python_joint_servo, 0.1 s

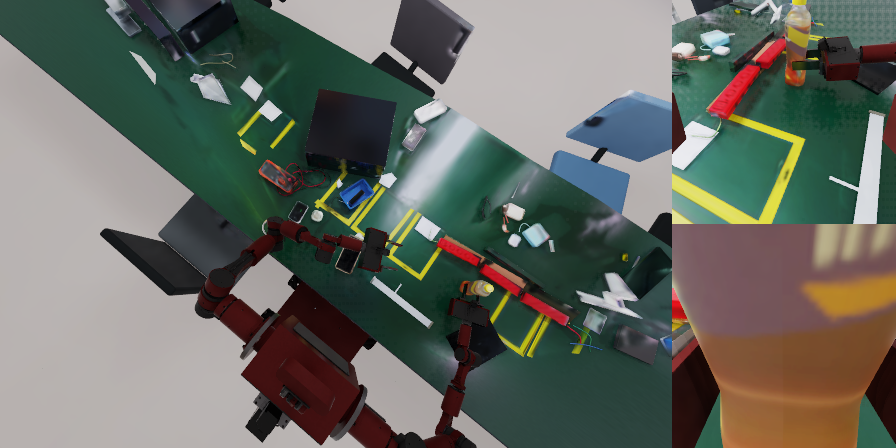R joints 125 -47 -125 -78 77 10 -26, 649 -404 79, 93 34 -14, 34 -94 -1, 53. L joints -127 -85 152 -114 -25 54 -16, 517 -32 260, 39 -85 -36, -91 -42 1, 92. Camera 288 94 1472, 15 12 -98, 62 -79 0
right.servo_j([2.175, -0.825, -2.181, -1.363, 1.346, 0.179, -0.447])
right.gripper.move(0.053)
left.servo_j([-2.217, -1.478, 2.647, -1.994, -0.430, 0.949, -0.280])
left.gripper.move(0.092)

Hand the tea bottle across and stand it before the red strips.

right.servo_j([2.179, -0.823, -2.195, -1.359, 1.355, 0.168, -0.452])
right.gripper.move(0.013)
